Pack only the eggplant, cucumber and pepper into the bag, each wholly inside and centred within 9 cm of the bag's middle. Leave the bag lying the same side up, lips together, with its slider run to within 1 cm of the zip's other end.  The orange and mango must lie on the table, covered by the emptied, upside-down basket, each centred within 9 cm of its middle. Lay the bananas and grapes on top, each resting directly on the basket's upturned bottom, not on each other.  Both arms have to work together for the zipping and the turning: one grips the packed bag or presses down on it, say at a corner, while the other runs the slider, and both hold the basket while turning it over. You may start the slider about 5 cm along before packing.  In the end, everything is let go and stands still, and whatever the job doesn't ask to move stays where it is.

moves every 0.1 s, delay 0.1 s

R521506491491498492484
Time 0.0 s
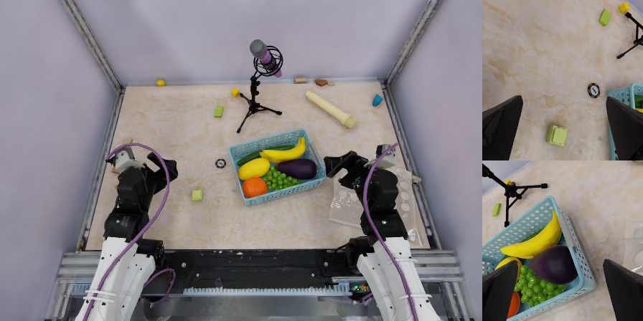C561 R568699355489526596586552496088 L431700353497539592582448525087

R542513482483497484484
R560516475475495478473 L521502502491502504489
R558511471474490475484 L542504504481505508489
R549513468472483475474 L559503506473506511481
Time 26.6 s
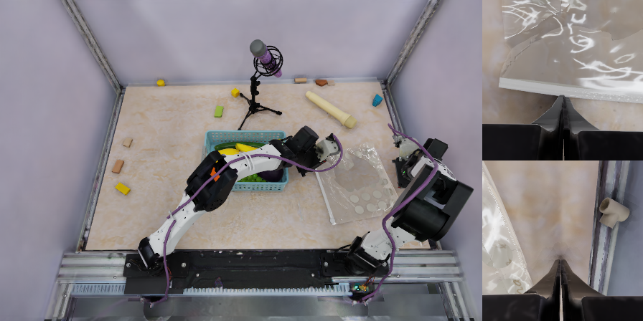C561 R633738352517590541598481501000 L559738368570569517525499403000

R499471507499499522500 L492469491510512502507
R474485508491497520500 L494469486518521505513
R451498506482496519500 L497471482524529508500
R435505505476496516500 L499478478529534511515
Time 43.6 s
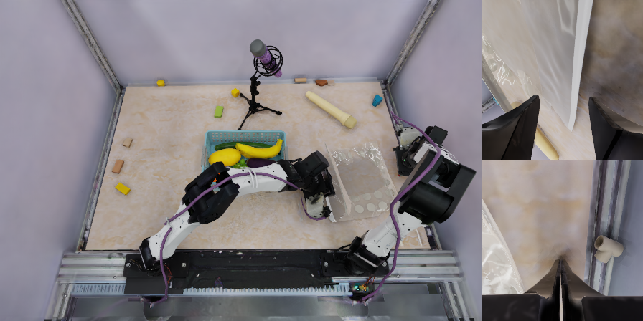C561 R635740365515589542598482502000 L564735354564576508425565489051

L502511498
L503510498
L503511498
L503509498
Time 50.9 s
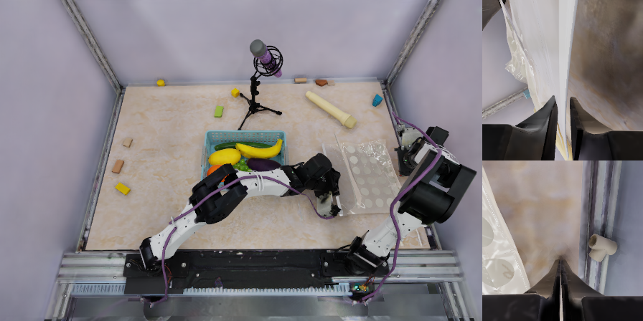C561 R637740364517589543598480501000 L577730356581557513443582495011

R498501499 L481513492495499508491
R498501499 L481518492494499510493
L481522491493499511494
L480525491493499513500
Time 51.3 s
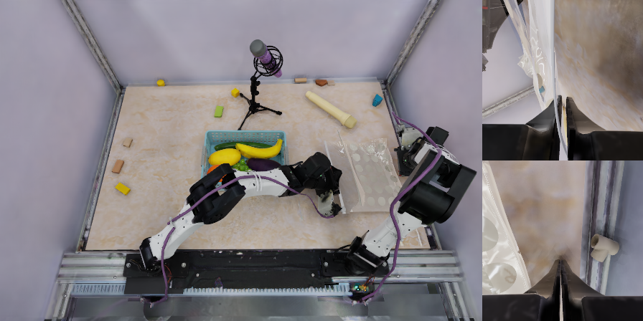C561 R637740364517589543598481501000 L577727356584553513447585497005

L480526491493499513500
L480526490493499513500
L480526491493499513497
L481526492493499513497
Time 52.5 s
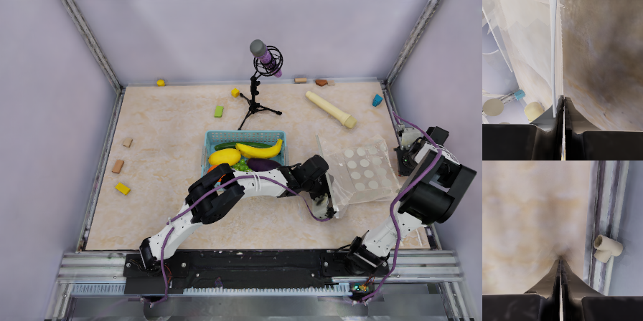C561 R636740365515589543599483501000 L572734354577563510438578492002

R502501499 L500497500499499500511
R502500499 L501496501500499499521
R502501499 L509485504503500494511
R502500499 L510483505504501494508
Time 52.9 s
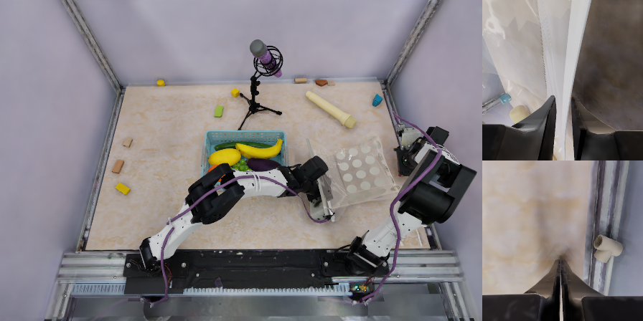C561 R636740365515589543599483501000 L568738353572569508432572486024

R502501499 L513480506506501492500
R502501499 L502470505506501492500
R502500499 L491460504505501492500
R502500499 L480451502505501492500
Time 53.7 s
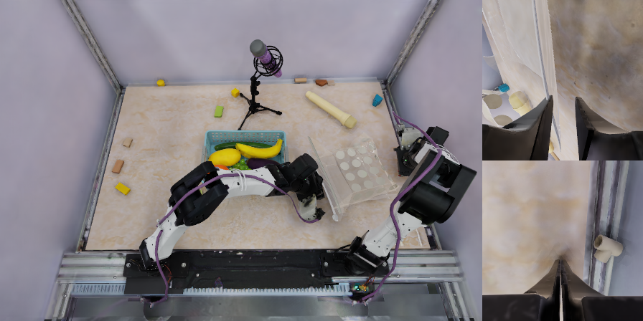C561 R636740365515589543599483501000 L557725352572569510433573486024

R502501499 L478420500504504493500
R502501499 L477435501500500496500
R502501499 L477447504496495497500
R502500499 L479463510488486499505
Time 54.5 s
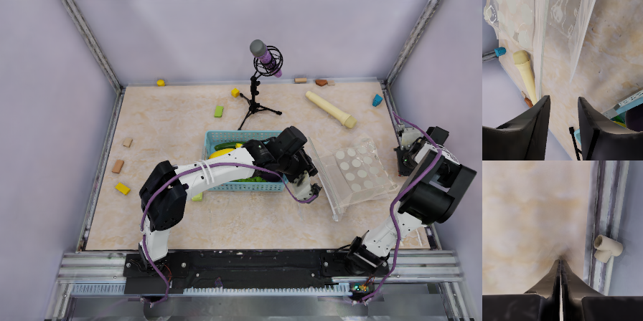C561 R636740365515589543599483501000 L544700356569571514440567456032

R502500499 L481496527472464501505
R502501499 L481506526470464503507
R502501499 L480509524469464503500
R502501499 L479507522470464503506
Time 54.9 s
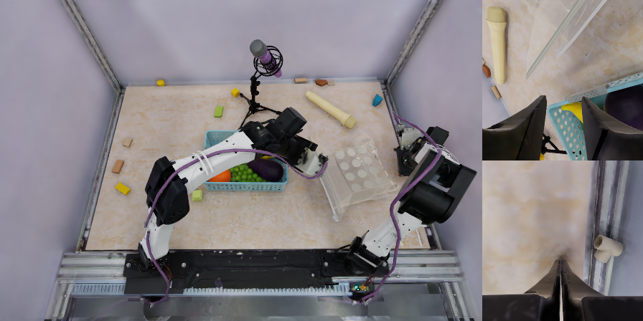C561 R636740365515589543599483501000 L538699364562577516461548422040

R502500499 L479504521470464503500
R502500499 L479503521470465503506
R502501499 L479505520470465503500
R502500499 L478508517470465500507
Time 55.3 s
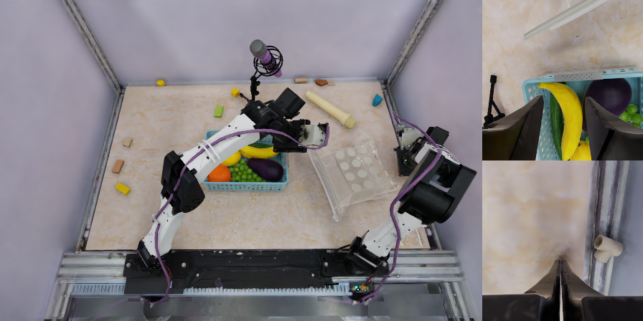C561 R636740365515589543599483501000 L532698372554583516492524403046

R502500499 L478509513471466497500
R502501499 L478509511471466494507
R502500499 L483504513474465491500
R502500499 L492513512480475493500
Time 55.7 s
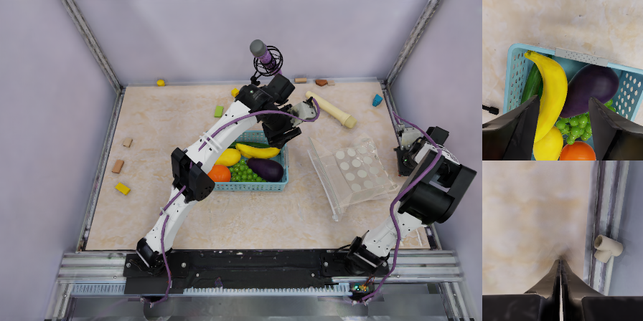C561 R636740365515589543599483501000 L523700377549586512528498404054

R502501499 L499524508485484497500
R502501499 L507522504491494498500
R502500499 L509518503495499498500
R502500499 L510509503498501497500
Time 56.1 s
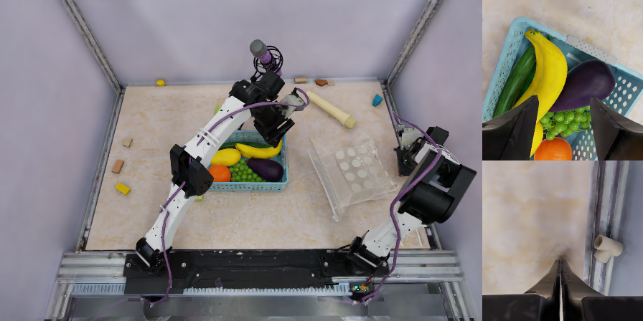C561 R636740365515589543599483501000 L520706379547588508542486411054

R502500499 L510499504501502495500
R502500499 L510497505502502495500
R502501499 L510498505502502495500
R502501499 L509498506502502496500
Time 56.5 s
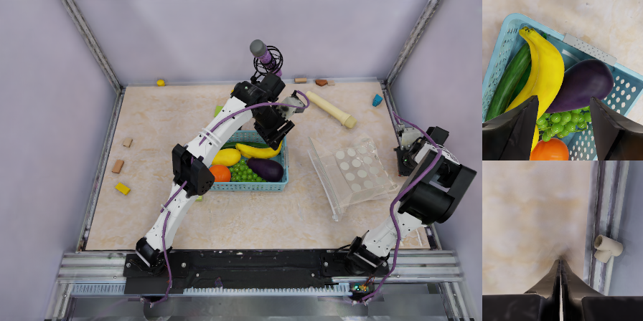C561 R636740365515589543599483501000 L520707378547588506542484411054

R502500499 L509499507503501496500
R502500499 L507499506503501497500
R502500499 L502501502
R502501499 L500498501
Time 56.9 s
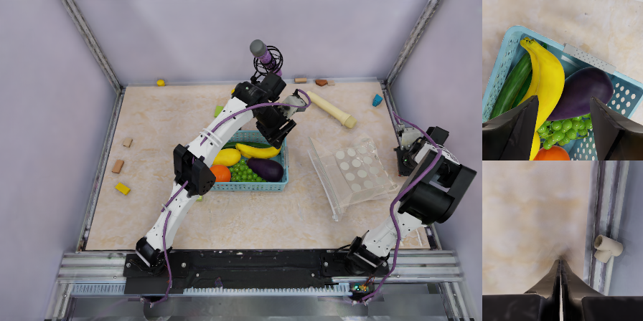C561 R636740365515589543599483501000 L522708380550587507541484410054

R502501499 L500495501
R502500499 L499493500
R502501499 L499493500
R502500499 L499494499
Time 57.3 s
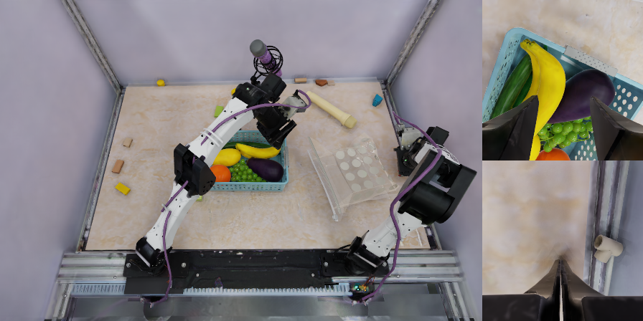C561 R636740365515589543599483501000 L523708380550586507541484410054

R502501499 L498494499
R502501499 L498494499
R502500499 L499493500
R502500499 L500492501
R502500499 L500494501
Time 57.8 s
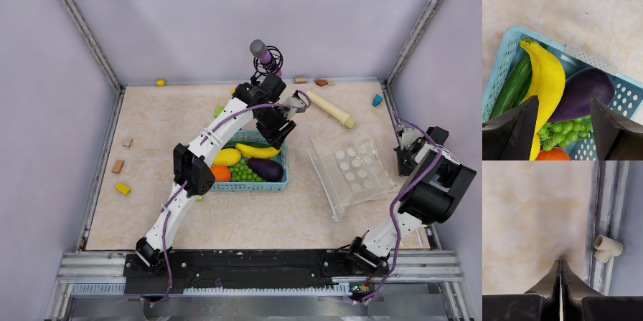C561 R636740365515589543599483501000 L523708380550586507541484410054

R502501499 L499496500
R502501499 L499498499
R502500499 L499498499
R502500499
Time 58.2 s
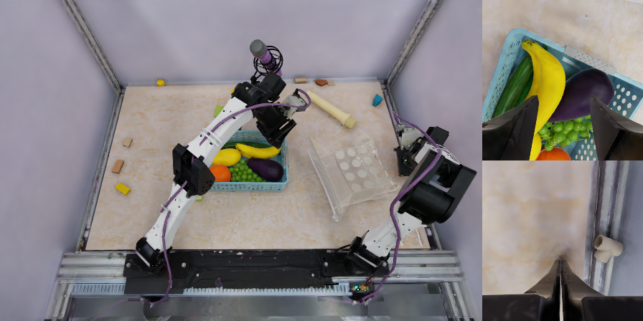C561 R636740365515589543599483501000 L523706380551586508541485410054

R502501499
R502501499 L499502500
R502501499 L499502500
R503500499 L500516503498502502500
R502500499 L501530507498504503500
R502501499 L501530506497504503500
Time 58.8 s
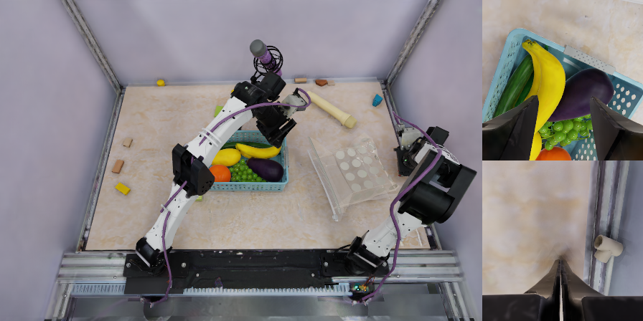C561 R636740365515589543599483501000 L523705380551585509540486409054

R502501499 L503544506495504504500
R502500499 L503551507494504505500
R502500499 L502551507494504505500
R502501499 L502549506494503504500
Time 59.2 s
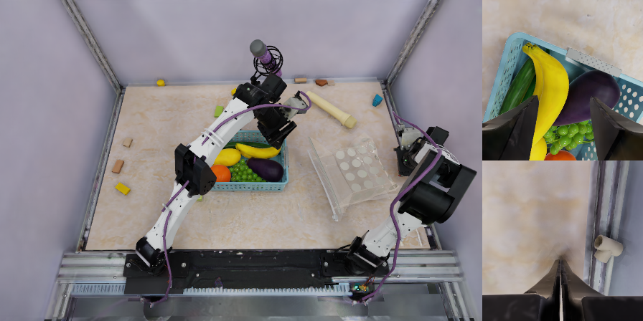C561 R636740365515589543599483501000 L523712381549587506536486408054

R502501499 L501543505495502504500
R502500499 L501538504495501503500
R502501499 L501537503495501503500
R502501499 L501540503494501503500
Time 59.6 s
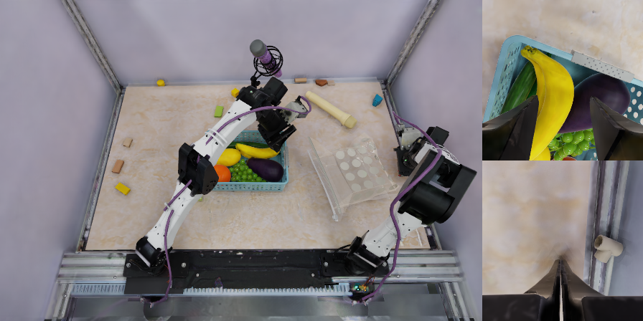C561 R636740365515589543599483501000 L523715382548588504535486407054

R502501499 L501542502494501503500
R502501499 L500542502494501503500
R502501499 L500541502495500503500
R502501499 L500535502496500502500
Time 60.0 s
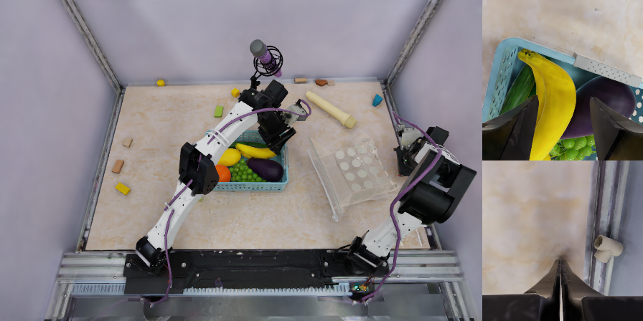C561 R636740365515589543599483501000 L523720381546589502534484407054

R502500499 L501529503496500502500
R503500499 L501521504
R502501499 L502516505
R503500499 L499521501496500501500
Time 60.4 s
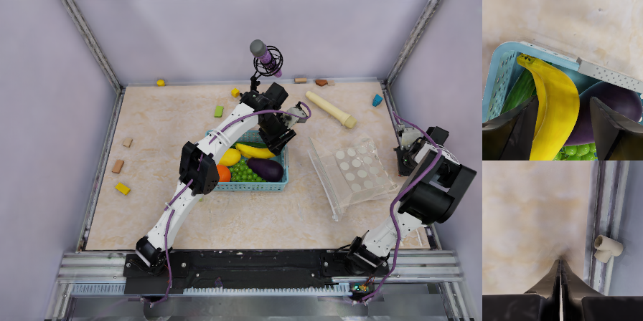C561 R636740365515589543599483501000 L524721382547588503534485407054

R502501499 L498526499495500503500
R502500499 L497525499495500503500
R502500499 L498520499496500502500
R502501499 L499509499
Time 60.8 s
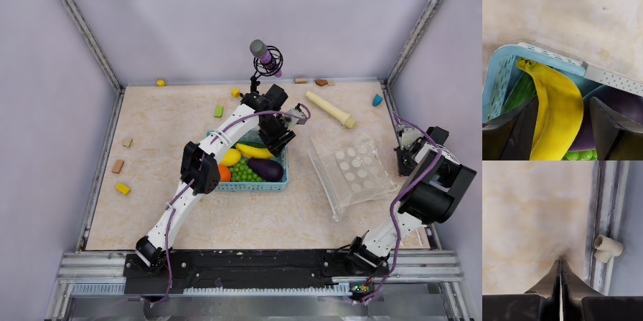C561 R636740365515589543599483501000 L523728382544590499535482408054

R502500499 L500498500
R502500499 L502494500
R503501499 L502494500
R502501499 L502494501
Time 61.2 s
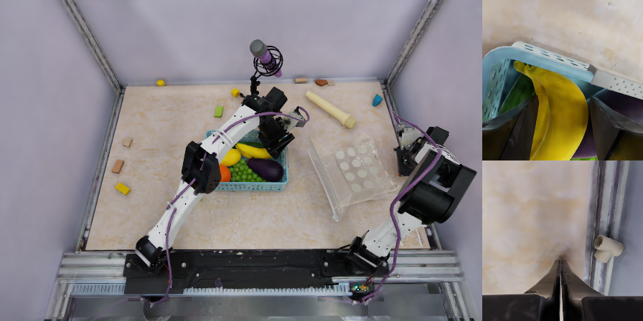C561 R636740365515589543599483501000 L523729382545589498535481408054

R503500499 L501494501
R502501499 L501494501
R502500499 L501495501
R502501499 L501495501
R502501499 L501495501
R502500499 L501495500
R502501499 L500495500
R502500499 L500496500
R503500499 L500495500
R503500499 L500495500
R503500499 L500495500
R503500499 L500496500
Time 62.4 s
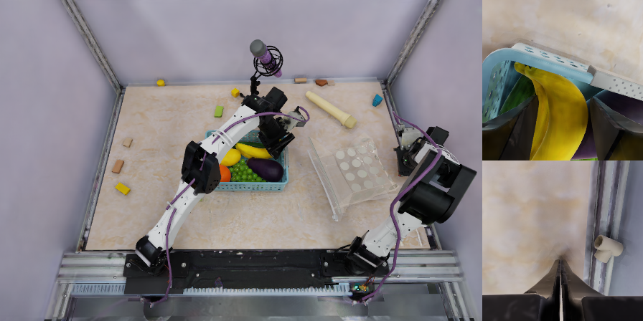C561 R636740365515589543599483501000 L523729382545589498535481408054

R502501499 L500496500
R503501499
R503501499
R502500499 L500500500500500500460
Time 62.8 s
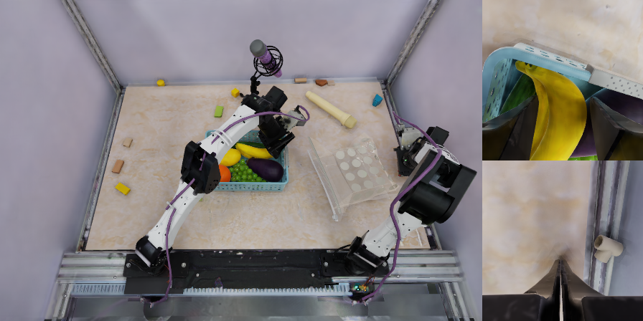C561 R636740365515589543599483501000 L523728382545589499535481408054

R502500499 L500500500500500500460
R503500499 L500500500500500500460
R502501499 L499501500501500501466
R502501499 L499501500501500501466
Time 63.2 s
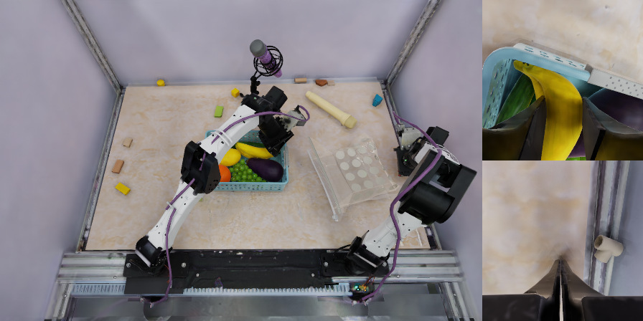C561 R636740365515589543599483501000 L523728382546589498534481408035

R503500499 L499501500501500501467
R503500499
R503500499 L499501501
R502501499
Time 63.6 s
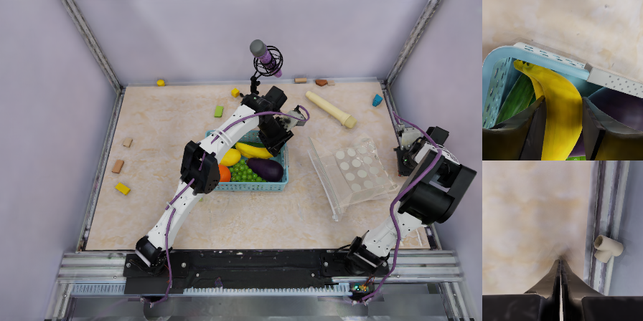C561 R636740365515589543599483501000 L523727382545589499534481408035

R502501499
R503500499
R503501499
R502501499
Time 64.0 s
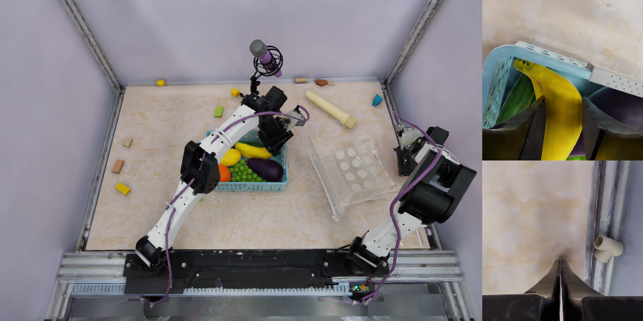C561 R636740365515589543599483501000 L523728382545589499535482408035

R503500499
R502497499499500503500 L500488501501499499490
R501494499499500508500 L500475501502499497490
R503492500499500511500 L496461499503498496490
R508489502500501510500 L493450496503498496490
R513488503501502506500 L490451493502498496490
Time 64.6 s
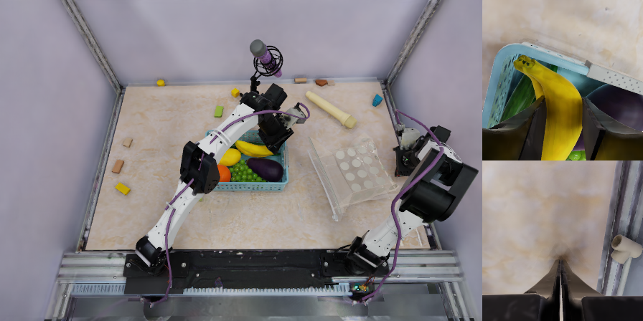C561 R631740363499592540600499503000 L523721383547588503535484408035

R510488505 L485453493501498497490
R508488508503501495500 L478458493500498498490
R510488511504501492500 L478469494
R508488512505501490500 L469476500498493503490
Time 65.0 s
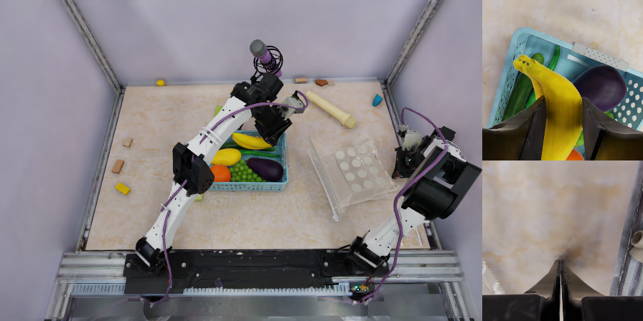C561 R628740362491592538600509502000 L519707382550586507536487408035

R504488512505501489500 L463481504498488506490
R506488512505501489500 L467489503497489506490
R505488511506501489500 L462493506497485507490
R507488512506501488500 L459498509497483508490
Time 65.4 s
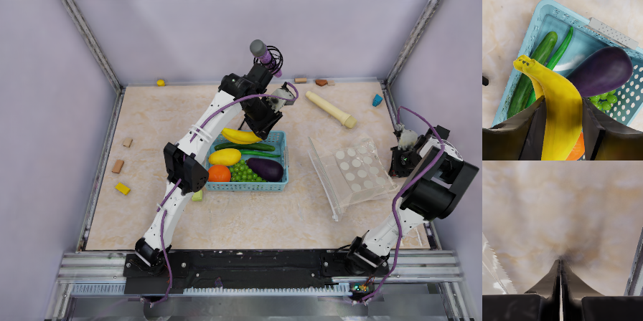C561 R624740362489592537599511502000 L510701385546588513544490411035

R508488512506501488500 L460503508497483509490
R506488513506501487500 L458502513500482507490
R507488513507501487500 L457504515502480506490
R509488513507501487500 L462503515503481504490
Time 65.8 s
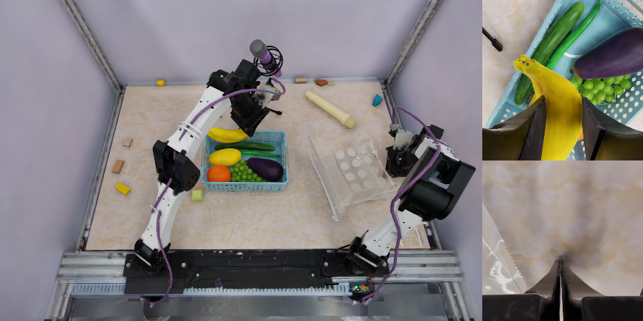C561 R619740362488592536599512502000 L497702386535592517558493419035

R514488513507502486500 L464498522507480503490
R519488514507502486500 L465497526509480502490
R522488513507502486500 L468501523507482503490
R523490513507501486500 L464503524507480503490
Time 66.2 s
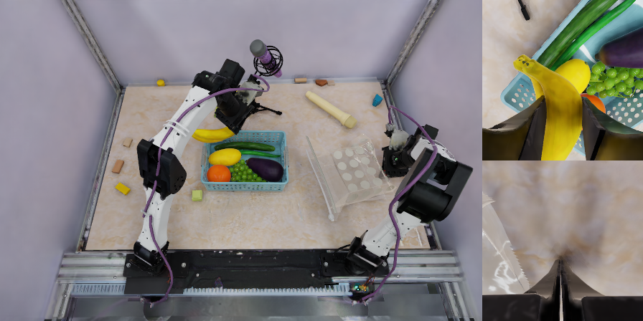C561 R617740362488593536599512502000 L484701390527592527570500429035

R523493513507501486500 L462502525507479503490
R523494513507501486500 L465503522506481503490
R523496513507501486500 L463502523507479504490
R523499513507501486500 L462503524508478504490
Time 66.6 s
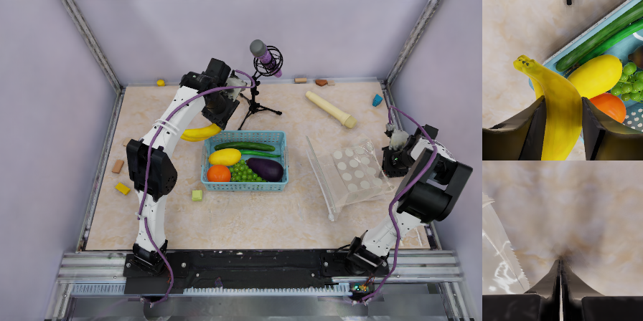C561 R617740362488592536599512502000 L473701396518591536581507442035

R523499513507501486500 L469504520507481504490
R523499513507501486500 L466505522508479504490
R523499513506501486500 L464506525509477505490
R523499513506501486500 L472506521507481503490
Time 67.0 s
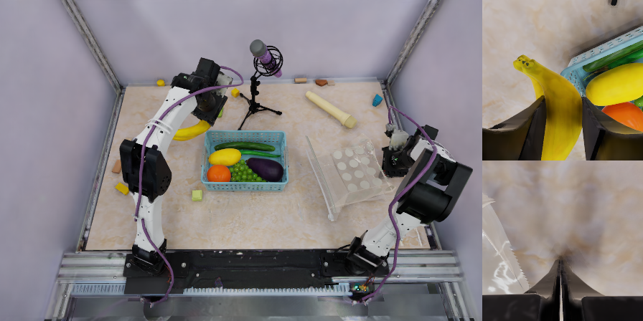C561 R617740362488592537599512502000 L463703400506590544589515457035

R523499513506501486500 L469506523508479504490
R523499513506501486500 L468508524508477504490
R523499513506501486500 L463511526509474506490
R523499513506501486500 L459513527509472507490
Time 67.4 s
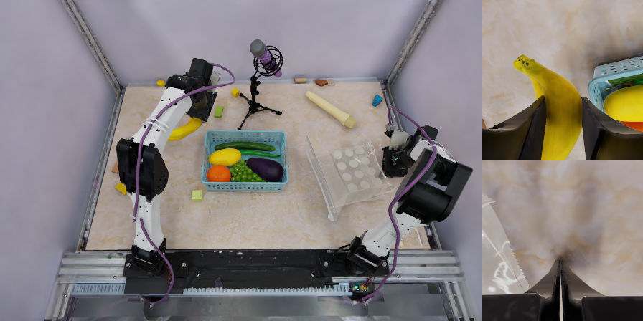C561 R617740362489592537599512502000 L454703405494586550595521475035

R523499513506501486500 L457517528510470507490
R523499513506501486500 L456522528509470508490
R523499513506501486500 L459534528507472507490
R523499513506501486500 L461543528505474507490
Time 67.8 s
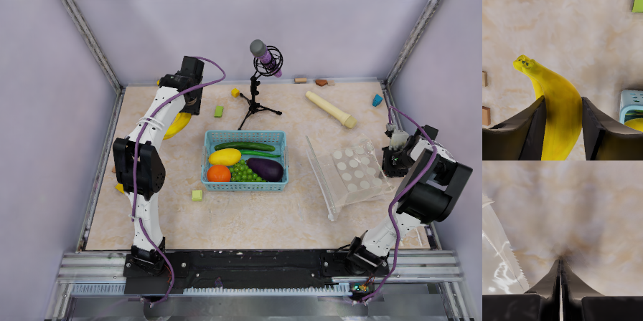C561 R617740362489592537599512501000 L442702411477580556596527501035

R523499513506501486500 L467554525502481505490
R523499513506500486500 L474558521501487504490
R523499513506500486500 L480555517500492503490
R523499513506500486500 L487542515500495502490
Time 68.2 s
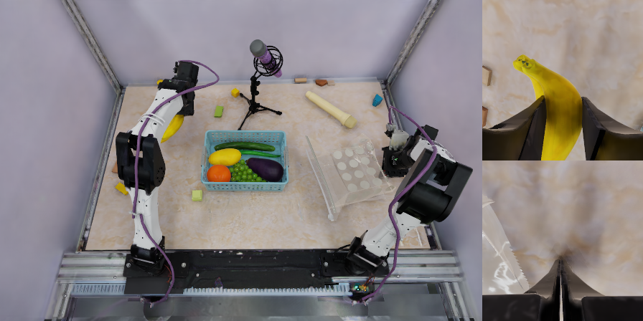C561 R617740362489592537599512501000 L434714415467578553594530514035

R523499513506500486500 L491537515501496502490
R523499513506500486500 L492535513500497502490
R523499513506500486500 L492538510499497502490
R523499513506500486500 L491538508498497502490
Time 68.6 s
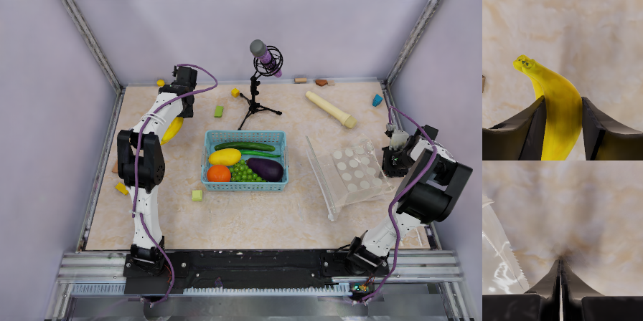C561 R617740362489592537599512501000 L433717418467577555594529516035

R523499513506500486500 L492535506497497502490
R523499513506500486500 L493534505497498502490
R523499513506500486500 L494533505497498502490
R523499513506500486500 L495535504497498502490
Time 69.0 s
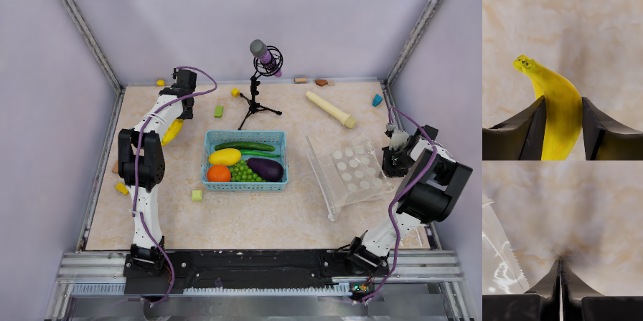C561 R617740362489592537599512501000 L432721418467576555594529517035

R523499513506500486500 L495535504497498502490
R523499513506500486500 L494534503496498502490
R523499513506500486500 L494531503496498502490
R523499513506500486500 L494529503496498502490
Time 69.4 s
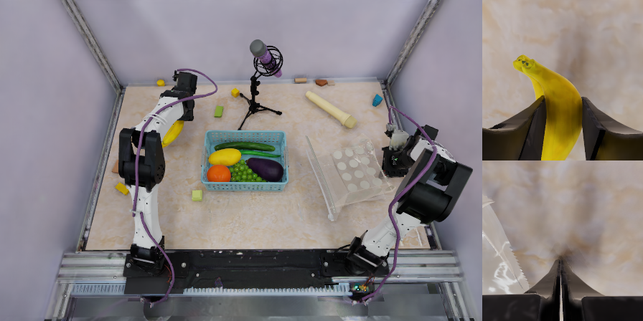C561 R617740362489592537599512501000 L432723419467576555594529517035

R523499513506500486500 L494527502496498502514
R523499513506500486500 L495527502496498502507
R523499513506500486500 L495527501496498502506
R523499513506500486500 L495527501496498502500
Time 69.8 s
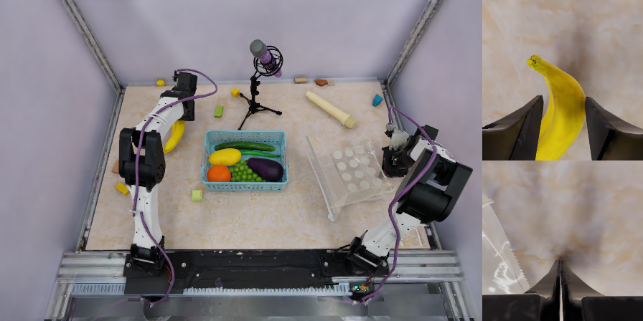C561 R617740362489592537599512501000 L432723419467576556594529517042

R523499513506500486500 L495525500496498502500
R523499513506500486500 L495518499497498502500
R523499513506500486500 L497508500
R523499513506500486500 L499502499499500501539
